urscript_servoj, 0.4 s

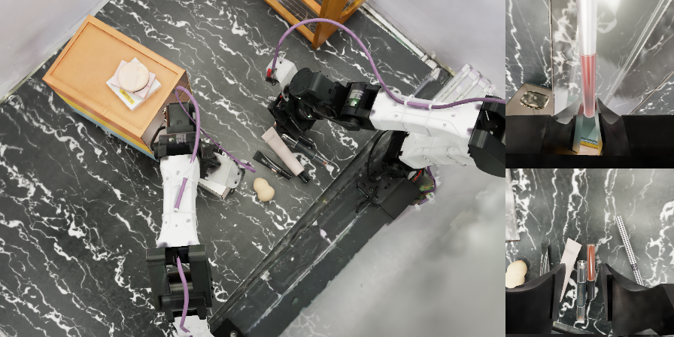R joints 23 63 33 -20 -2 15, 249 -190 76, 59 26 -76, 20 -96 -18, 48. L joints -40 121 96 -58 8 112, 347 19 49, 1 -17 -99, -44 88 -16, 14. Camera 46 119 1264, 14 -15 -98, -71 -70 0
servoj([0.3937, 1.1022, 0.5769, -0.3443, -0.0262, 0.2642]) # right
rq_move(118) # right
servoj([-0.7043, 2.1125, 1.6732, -1.0153, 0.1321, 1.9620]) # left
rq_move(215) # left

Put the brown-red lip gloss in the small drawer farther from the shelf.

servoj([0.3923, 1.1207, 0.5310, -0.2800, -0.0269, 0.2629]) # right
rq_move(186) # right
rq_move(255) # left
